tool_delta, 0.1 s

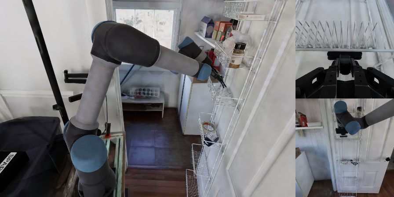R 417 360 815, 76 64 -12, 15 0 99, 21. Camera 672, 1 53 85, 100 -2 0

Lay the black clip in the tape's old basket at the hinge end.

R504500517500503500479
